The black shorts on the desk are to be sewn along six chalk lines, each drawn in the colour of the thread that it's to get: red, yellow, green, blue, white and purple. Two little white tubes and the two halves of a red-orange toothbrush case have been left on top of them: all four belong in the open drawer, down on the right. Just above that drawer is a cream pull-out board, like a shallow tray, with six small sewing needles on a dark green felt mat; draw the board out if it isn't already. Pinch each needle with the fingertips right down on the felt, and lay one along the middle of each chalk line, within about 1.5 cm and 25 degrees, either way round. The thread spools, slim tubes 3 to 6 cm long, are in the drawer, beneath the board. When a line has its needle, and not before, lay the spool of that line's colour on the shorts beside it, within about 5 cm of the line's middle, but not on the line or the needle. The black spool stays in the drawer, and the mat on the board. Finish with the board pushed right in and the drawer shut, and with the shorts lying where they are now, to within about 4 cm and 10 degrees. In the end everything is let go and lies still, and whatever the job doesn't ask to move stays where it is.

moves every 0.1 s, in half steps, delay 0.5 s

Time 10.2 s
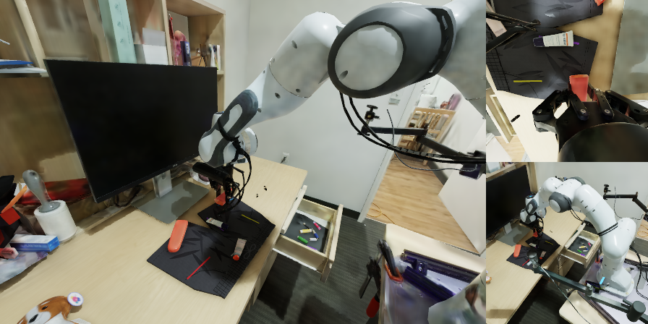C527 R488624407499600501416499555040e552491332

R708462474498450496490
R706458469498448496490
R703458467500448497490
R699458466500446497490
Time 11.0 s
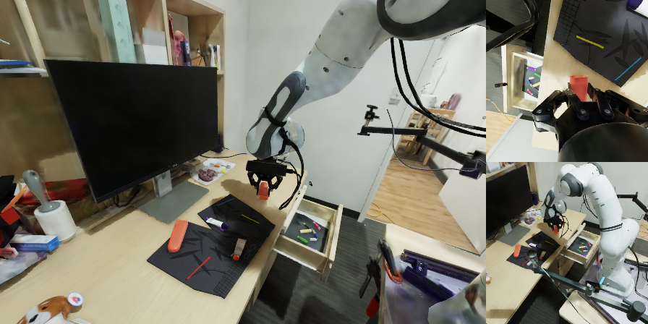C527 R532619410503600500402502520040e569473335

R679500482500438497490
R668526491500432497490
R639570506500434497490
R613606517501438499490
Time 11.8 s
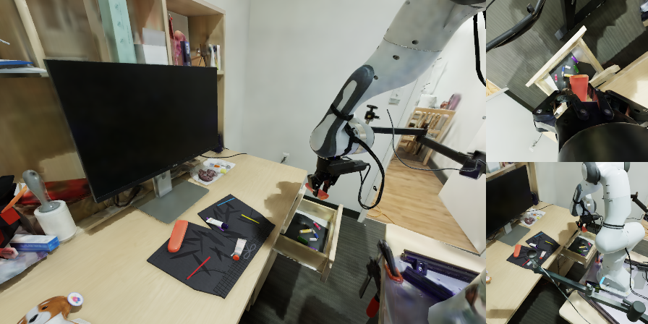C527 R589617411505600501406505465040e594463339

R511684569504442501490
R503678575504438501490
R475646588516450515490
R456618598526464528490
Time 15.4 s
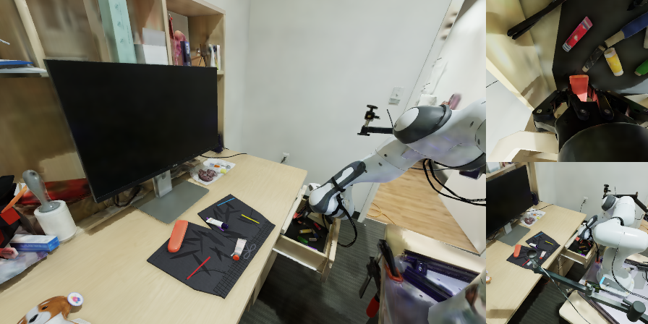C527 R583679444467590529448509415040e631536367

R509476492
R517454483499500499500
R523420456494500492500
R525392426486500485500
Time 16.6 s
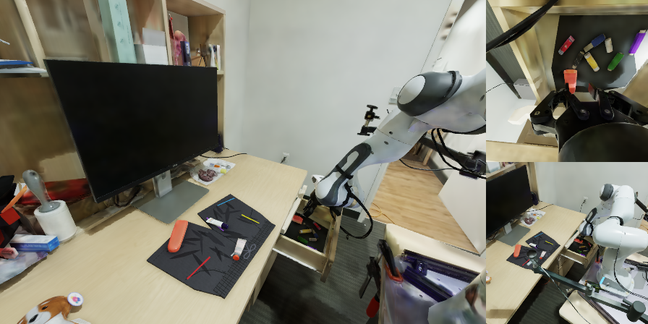C527 R586661432479596520449507415054e621507366

R407376358480536490500
R392390366481534491500
R372412379484534494500
R362432388490538496500
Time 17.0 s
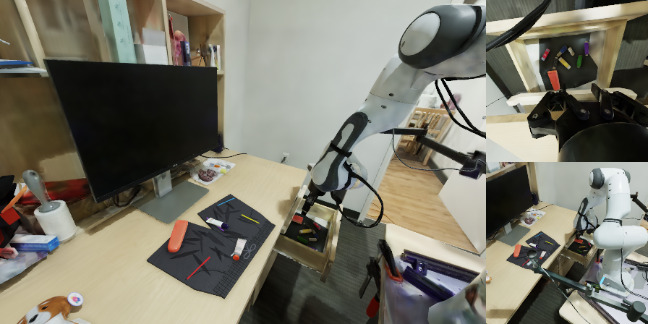C527 R578642416489599510439502420064e605483358

R351456400494536498500
R345476410494534498500
R341492417494532498500
R336502429496530499500
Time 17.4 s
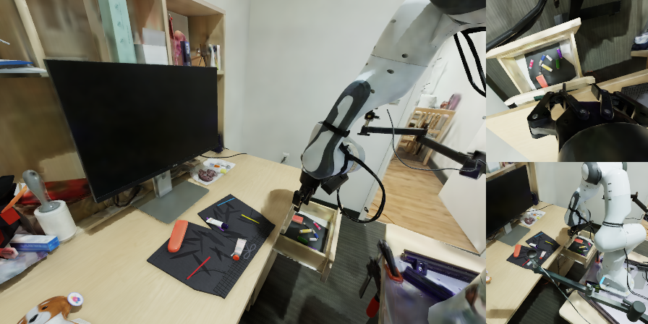C527 R562624398496600503425498433064e592466341

R331508438496530499500
R327516442496528499500
R322522444494528498500
R321526445496528496500
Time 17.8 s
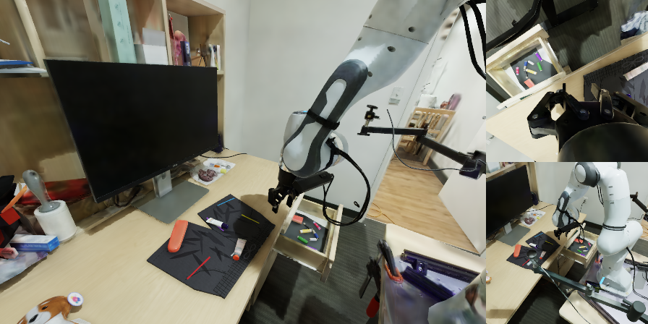C527 R539616383497600501414498448064e582460328

R318528446496528496500
R317530444496528496500
R317532444496528496500
R317534444496528496500
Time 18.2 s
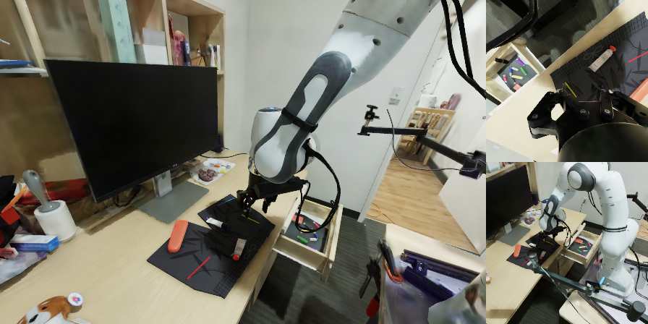C527 R514613373497600502407498462064e572462321

R327542448494528498500
R337550452494526498500
R380566466493518496500
R418578478493508496500
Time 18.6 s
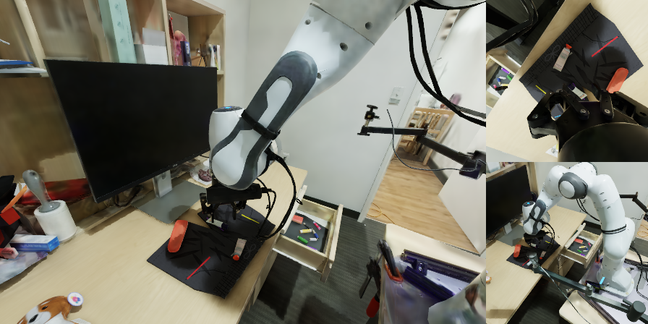C527 R484612363498600503402499479064e559469316

R455572490493502496500
R478556494494500498500
R488540492493500499500
R492526488493500499500
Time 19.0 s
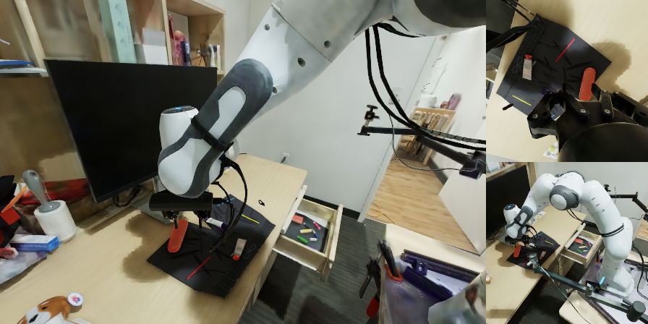C527 R463613356499600504400499491064e550477312

R492522485493498499500
R495524485491498498500
R496524486493498499500
R497520489494496500500
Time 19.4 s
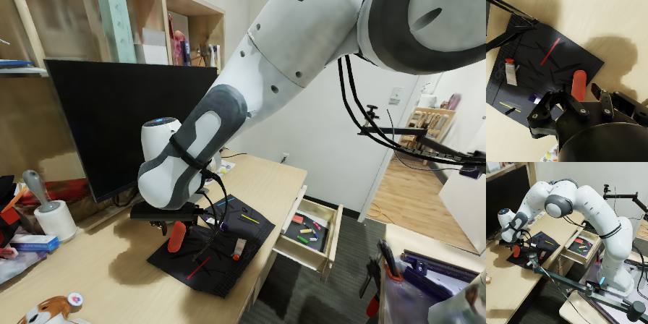C527 R456619356500600504400500494064e544486312

R497512492
R497502495
R497496497
R500494500
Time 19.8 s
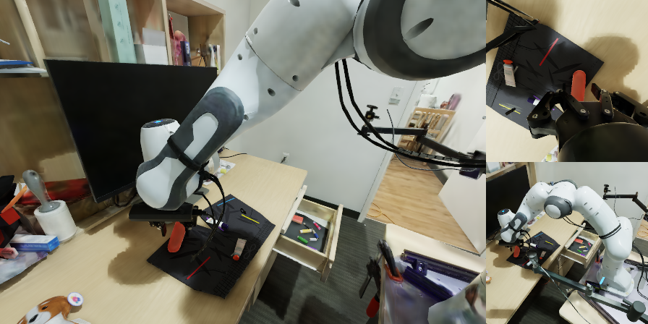C527 R456620355500600503400500496064e544487312

R503496500
R504496501
R504496501
R503496500
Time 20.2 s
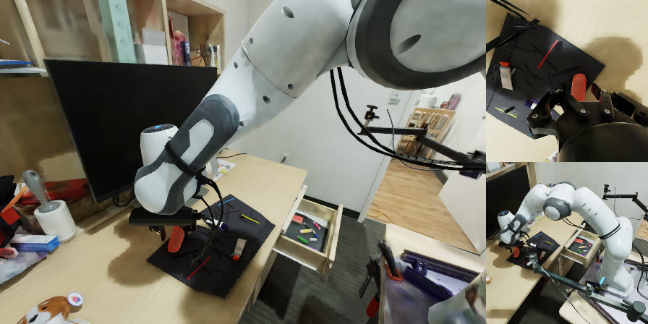C527 R455623354500600501400500494064e543489313

R503496500
R503496497
R503496497
R503496497
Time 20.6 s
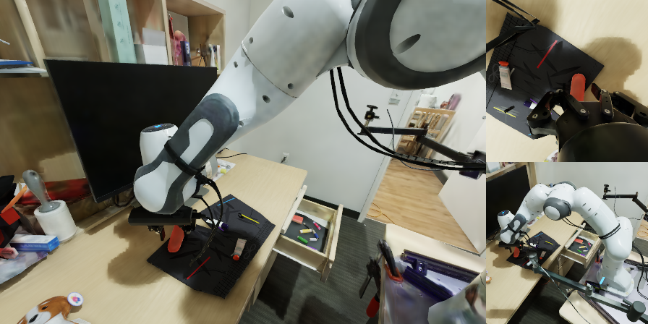C527 R455622354500600501400500494064e543489313

R504496498
R506498500
R506500500
R506500500
hold
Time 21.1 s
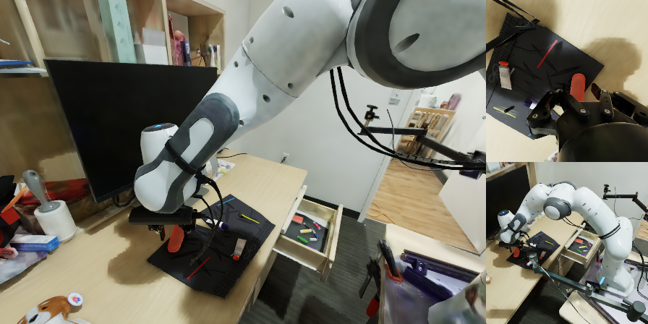C527 R455622354500600500400500494064e543489313

hold
hold
hold
hold
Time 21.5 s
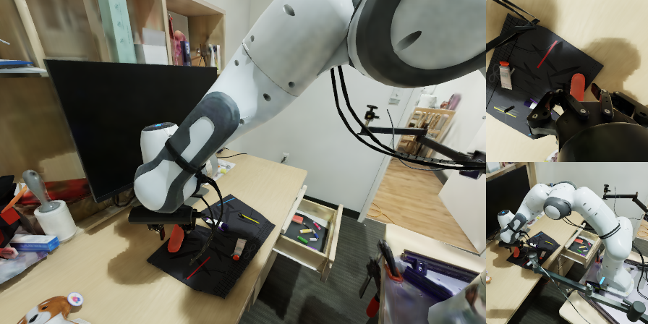C527 R455622354500600500400500494064e543488313

hold
R496524507503488500500
R495546514503474500500
R495552514503474500500
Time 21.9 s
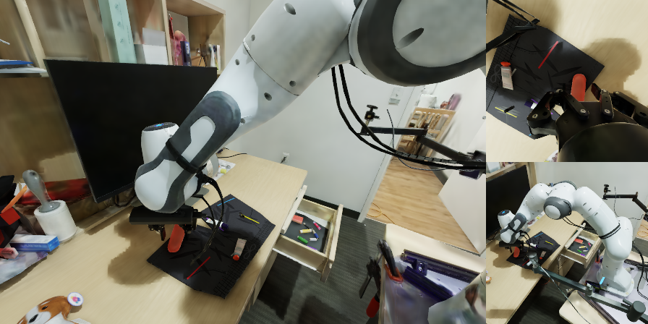C527 R456622354500600500400500494064e543488313

R492554515503480500500
R489542512503488500500
R484528509503492500500
R481518510501496501460
R479514508501496501460
R481514510501498501460
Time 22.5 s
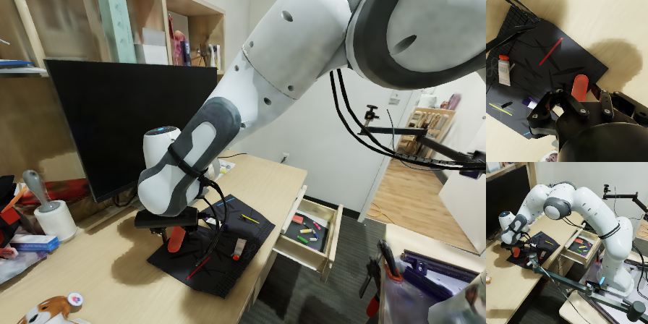C527 R457625354500600501401500485064e543489313

R484514509501498501460
R489490509501498501460
R496464507501498501463
R529444507501496499463
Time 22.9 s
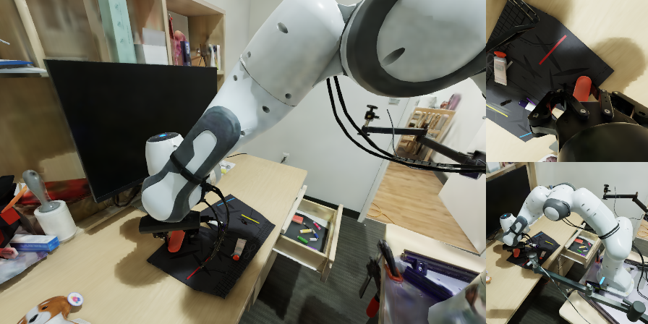C527 R457628354501600501402501482055e542491314

R560428508501492499463
R617434507500486497490
R663444509498482496490
R699454508498480496490
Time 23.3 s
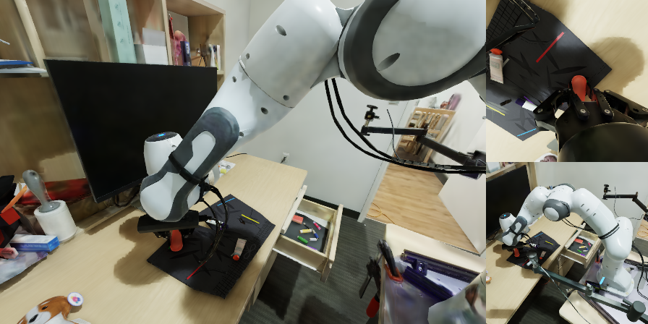C527 R456627355500600502402500481036e542491315

R716460504497480497490
R721460498499478499490
R722460494499478499490
R719458491499476499490
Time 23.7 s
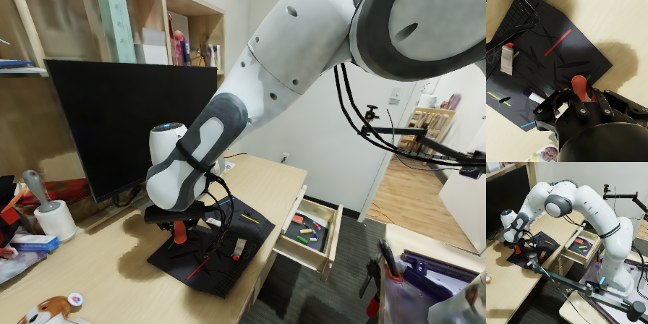C527 R461622359499600503403500477036e546486315

R716458491499476499490
R712458493500478500490
R709458496499478501490
R708458498499478501490
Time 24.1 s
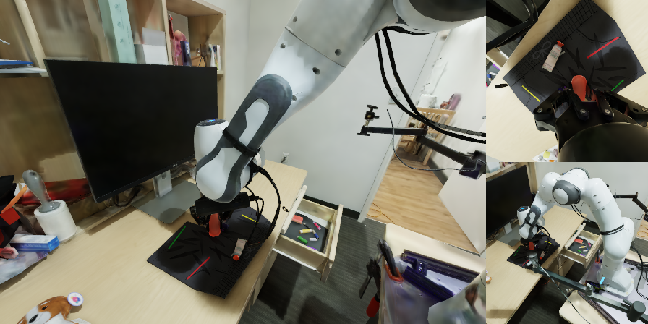C527 R491620364501600502406502465036e558472318

R705458501500478500490
R703462501500478500490
R700466501501476501490
R695486513501474501490
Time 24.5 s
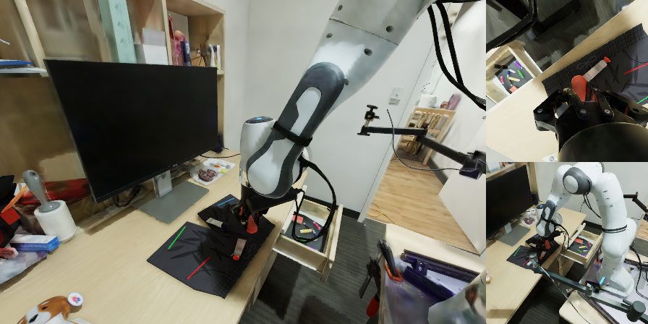C527 R517618366502600502411503455036e570463319

R690504521501472501490
R669540535500474503490
R650570545499476504490
R612608554496478504490
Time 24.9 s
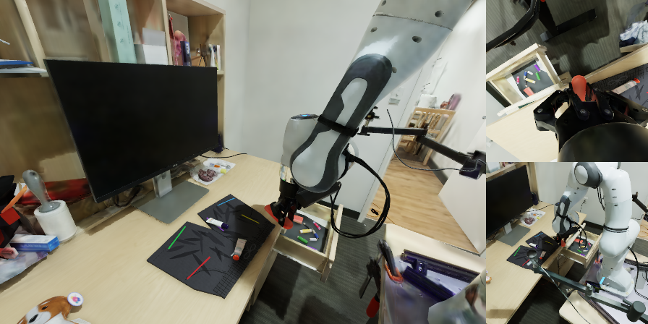C527 R549615370503600500418502443036e584456321

R584638562496478504490
R557660572496478504490
R541674577496478504490
R537680581495480506490
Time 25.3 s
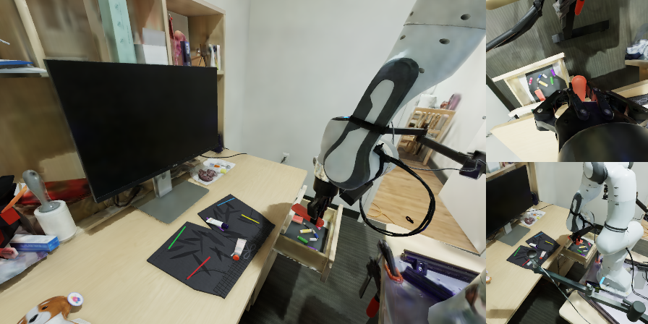C527 R572617374502600501425502433036e593455325

R536680586496480507490
R522670592498478509490
R510660597501476511490
R473626597510486525490
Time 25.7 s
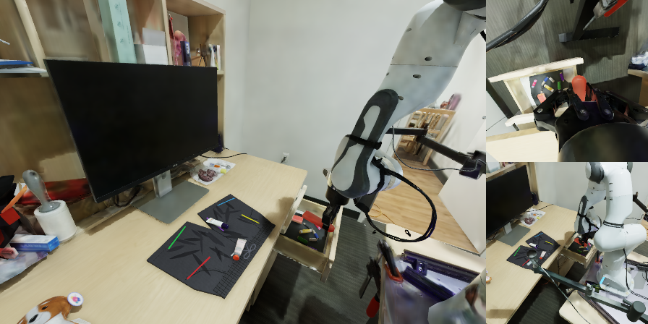C527 R587636384500600499435499424036e599470346

R443598594518494537490
R417556584524500545490
R405528576527504548490
R410510562525506547490
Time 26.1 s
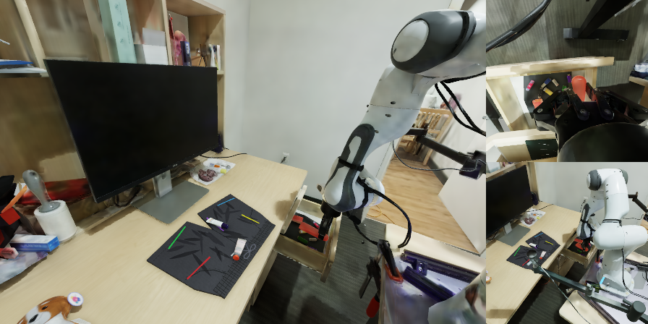C527 R591657394497600496443495418036e605489361

R416504549524506543490
R437522535517504529490
R453542523509502516490
R471562512505502507490
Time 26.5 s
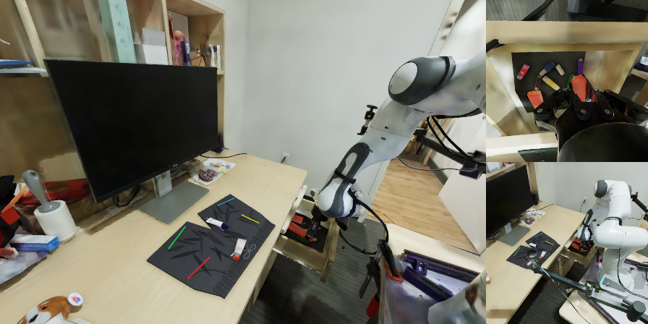C527 R581670407479598504449492415036e618508368

R480570504501500501490
R492556500
R497538497
R501522496
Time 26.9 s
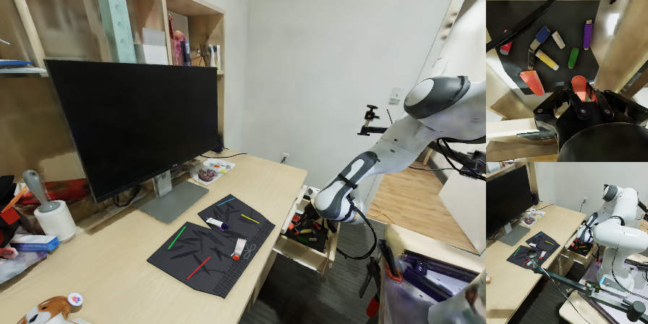C527 R568670415459590515448491415036e631521368

R502512494
R502510491
R501510490
R502510489
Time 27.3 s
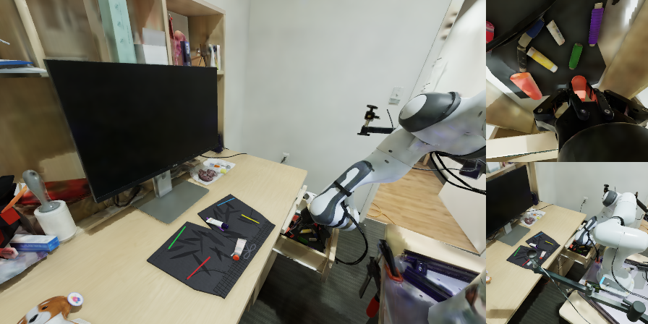C527 R566677416457589516447490415036e632528368

R505508491
R507506495
R507504498
R506500500
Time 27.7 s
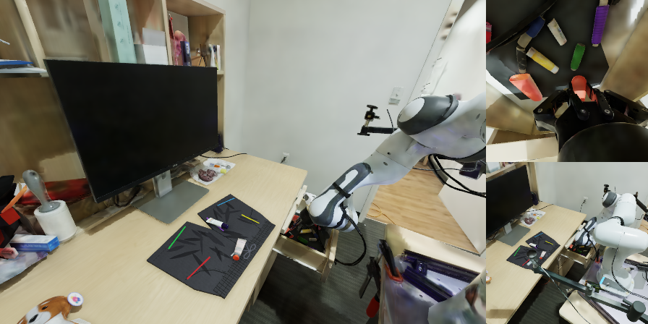C527 R566678417457589517447491415036e631530368

hold
hold
hold
hold
